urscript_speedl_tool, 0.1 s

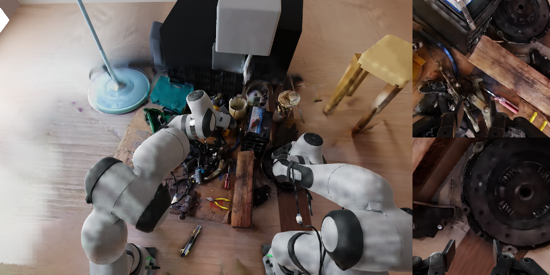R 373 1073 448, -2 100 0, 87 2 49, 56. L 76 988 590, 35 94 -4, 39 -18 -90, 40. Camera 1187, 0 84 54, 100 1 0

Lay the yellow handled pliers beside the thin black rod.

speedl(in_tool([0.039, -0.112, -0.013, -0.01, 0.00, -0.24]), a=5) # right
rq_move(98) # right
speedl(in_tool([-0.113, 0.039, -0.001, -0.11, -0.12, 0.24]), a=5) # left
rq_move(141) # left
